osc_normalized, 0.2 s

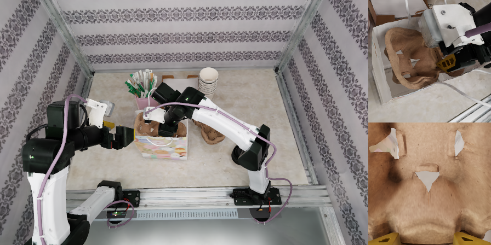R 226 87 233, 8 43 -90, 100 -9 5, 34. L 149 203 372, 54 -54 -64, -43 -84 34, 93. Camera -161 0 948, 50 1 -87, -1 -100 -1

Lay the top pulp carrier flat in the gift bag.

[0.020, -0.005, -0.032, -0.016, 0.018, -0.003, 0.36, 0.000, 0.000, 0.000, 0.000, 0.000, 0.000, -1.00]
